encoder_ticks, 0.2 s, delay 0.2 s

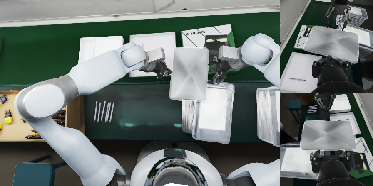R joints -115 -37 79 101 58 -29 -54, 450 -155 205, 1 40 -92, 100 -8 -2, 82. L joints 107 63 -66 -103 -95 22 30, 460 10 206, 7 -46 -88, -99 -17 1, 0. Camera 135 5 1192, 23 15 -96, 3 -99 -14
736,1629,2945,3201,2704,1721,1439,82,3261,2769,1297,881,970,2294,2392,0

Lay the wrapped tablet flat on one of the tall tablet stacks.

813,1724,2895,3309,2674,1704,1447,80,3243,2774,1261,793,921,2300,2310,0
